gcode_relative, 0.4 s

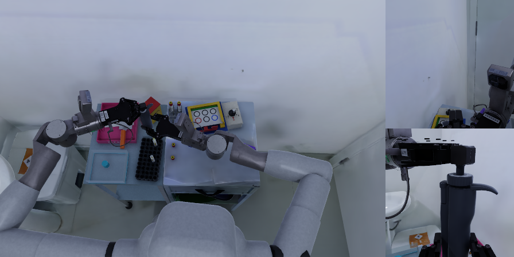R 435 166 260, 34 94 -1, 94 -34 1, 38. L 440 160 371, 34 -94 1, -94 -34 -1, 0. Camera 30 -1 1134, 40 1 -92, 2 -100 0

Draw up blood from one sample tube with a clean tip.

T1 G91 G1 X0.0 Y0.0 Z-0.8 A0.0 B0.0 C0.0 S0.0
T2 G91 G1 X0.2 Y-0.7 Z9.9
